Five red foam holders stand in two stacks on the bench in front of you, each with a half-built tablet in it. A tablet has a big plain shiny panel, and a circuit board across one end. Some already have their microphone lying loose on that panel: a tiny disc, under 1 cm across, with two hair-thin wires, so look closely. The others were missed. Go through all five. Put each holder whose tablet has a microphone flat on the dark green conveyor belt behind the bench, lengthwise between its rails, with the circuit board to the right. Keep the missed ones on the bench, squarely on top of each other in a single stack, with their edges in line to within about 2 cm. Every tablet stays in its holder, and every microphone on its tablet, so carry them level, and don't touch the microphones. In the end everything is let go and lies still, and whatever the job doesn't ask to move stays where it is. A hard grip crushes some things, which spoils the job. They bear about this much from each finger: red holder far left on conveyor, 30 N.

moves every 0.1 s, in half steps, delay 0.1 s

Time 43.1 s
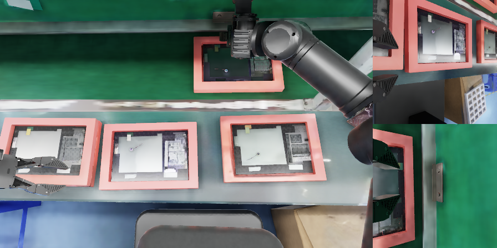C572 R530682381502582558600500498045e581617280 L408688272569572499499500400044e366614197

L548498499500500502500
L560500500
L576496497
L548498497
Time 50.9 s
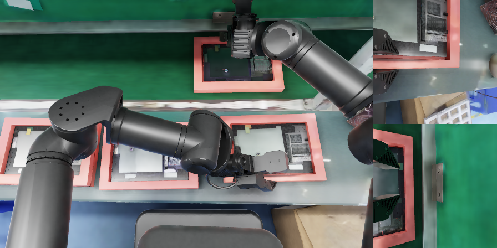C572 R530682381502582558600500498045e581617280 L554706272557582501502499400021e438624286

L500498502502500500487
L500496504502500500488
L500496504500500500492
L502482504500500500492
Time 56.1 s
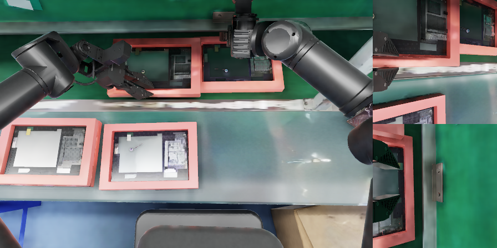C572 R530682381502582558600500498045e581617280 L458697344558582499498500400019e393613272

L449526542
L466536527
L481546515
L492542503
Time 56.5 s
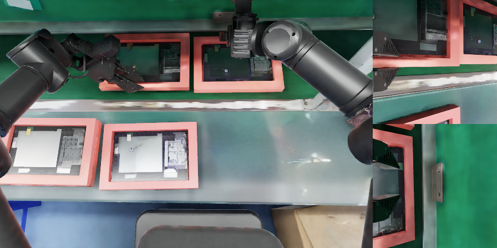C572 R530682381502582558600500498045e581617280 L451703350558582499499500400019e398618275

L496528500
L500514502
L502510500
L502506500500502500518
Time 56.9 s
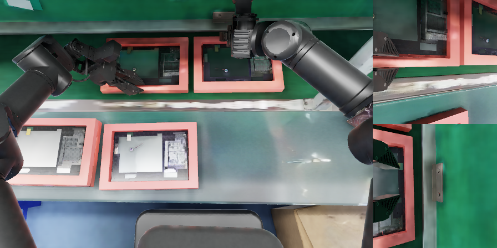C572 R530682381502582558600500498045e581617280 L450707350557582499499500400019e401622276

L500504500500502500518
L500504498498500500515
L498506494498500500506
L498502494
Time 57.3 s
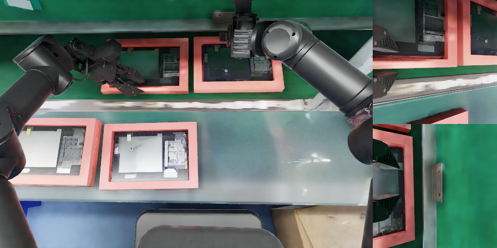C572 R530682381502582558600500498045e581617280 L451707350558582500498501400035e402622276

L498498494
L498476496
L498454498
L498448498
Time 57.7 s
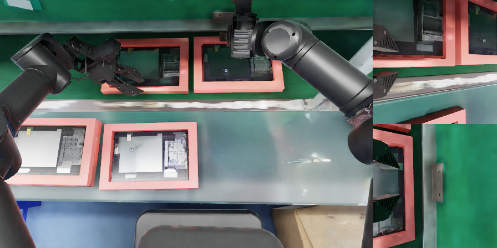C572 R530682381502582558600500498045e581617280 L451702350558582499498501400035e400619276

L500456496
L498478496
L498496496
L498506494
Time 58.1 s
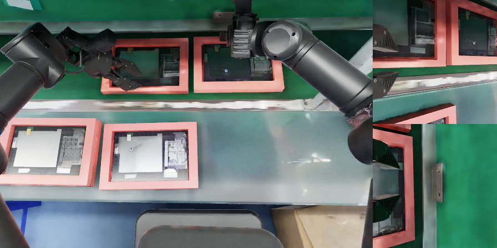C572 R530682381502582558600500498045e581617280 L451696350558581500498501400035e397615275

L498506494
L496506496
L496504496
L496504498
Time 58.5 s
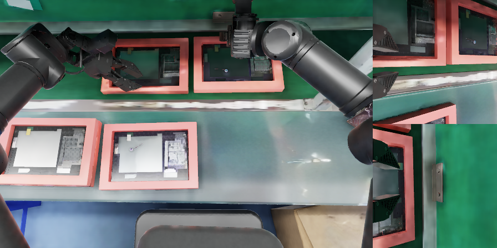C572 R530682381502582558600500498045e581617280 L451696350558582499498500400035e397615275

hold
hold
hold
hold
L505498480498500506511
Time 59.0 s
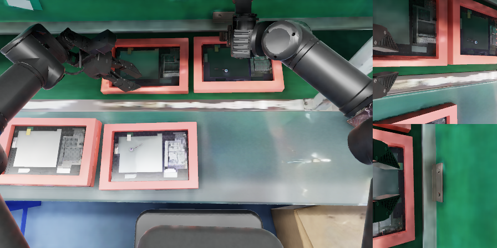C572 R530682381502582558600500498045e581617280 L450696350558582499498500400035e395614274

L507496461499500512511
L512488443501500516509
L515488433501500520500
L514488441501502516500
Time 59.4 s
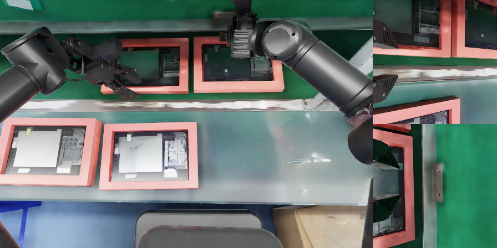C572 R530682381502582558600500498045e581617280 L451696340548588500501499400045e389608270

L516488441501504516500
L511492433501502520500
L517488427501502520500
L511490453501502512500
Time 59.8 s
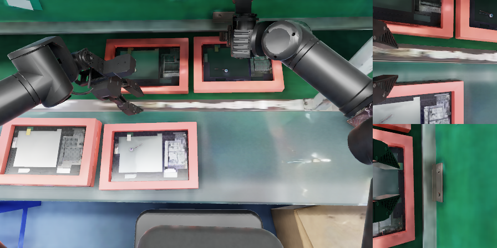C572 R530682381502582558600500498045e581617280 L454695327535594500500500400045e385603266

L511492453501502512500
L508496441501498518500
L517494427501500520500
L511494451501502514500
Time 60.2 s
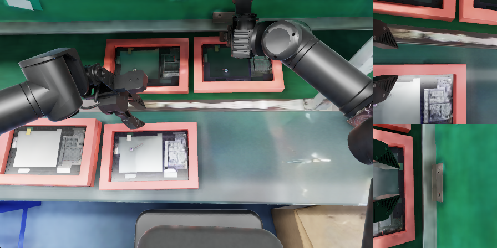C572 R530682381502582558600500498045e581617280 L455694315524597500501500400045e384599265

L513494451501504514500
L510496441501500518500
L517496429501502520500
L513494457501502514500
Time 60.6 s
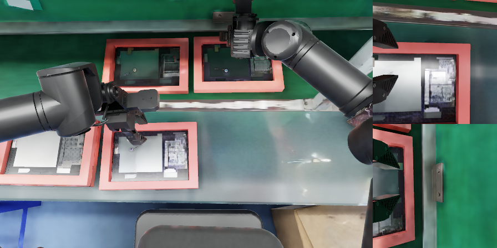C572 R530682381502582558600500498045e581617280 L457694303512599500502499400045e386597267

L513496455501502514500
L512500443501500518500
L517500433501504518500
L516500441501502518500
